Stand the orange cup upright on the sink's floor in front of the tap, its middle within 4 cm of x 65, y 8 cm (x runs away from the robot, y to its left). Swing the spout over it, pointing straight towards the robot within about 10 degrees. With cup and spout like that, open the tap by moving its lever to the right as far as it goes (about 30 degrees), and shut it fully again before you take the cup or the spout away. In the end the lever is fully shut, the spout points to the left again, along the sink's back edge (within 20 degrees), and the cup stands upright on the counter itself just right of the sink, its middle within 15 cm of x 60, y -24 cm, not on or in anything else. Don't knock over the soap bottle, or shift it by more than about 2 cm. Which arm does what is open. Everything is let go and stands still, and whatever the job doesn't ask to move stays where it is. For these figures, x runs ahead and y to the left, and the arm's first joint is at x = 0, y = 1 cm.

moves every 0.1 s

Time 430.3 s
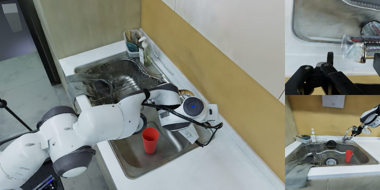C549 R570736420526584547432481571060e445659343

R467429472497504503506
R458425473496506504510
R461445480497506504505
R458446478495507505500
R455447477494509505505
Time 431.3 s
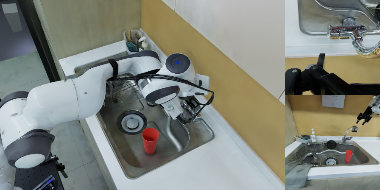C549 R548694413525590535446483583082e423637339

R444486519491514504500
R459493511493511503500
R461495511494511503500
R461496512494511503500
R461495514494511503500
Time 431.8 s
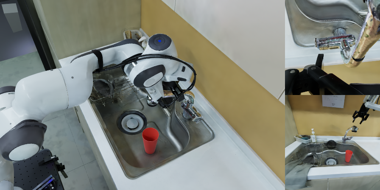C549 R537693422524593527455486588084e418634342

R462501517494511502500
R466508517494510502500
R476518510495508501500
R486526505496507501500
R496530501498505500500
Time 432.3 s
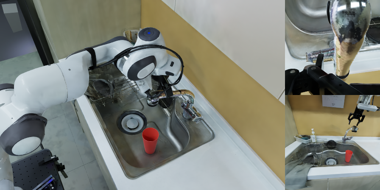C549 R528699430522596519463490592084e416634345

R503532500499504499500
R505529501500503498495
R505525502500503497495
R498513510502508497484
R492503518505513497489
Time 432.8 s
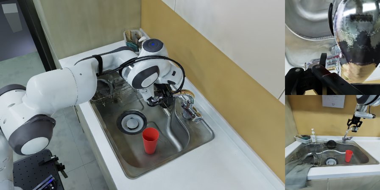C549 R530711432521596519466489593071e420637347

R486496529507518497482
R483493535509521496491
R482494542511523497492
R480495549513524498500
R482496552514524499500
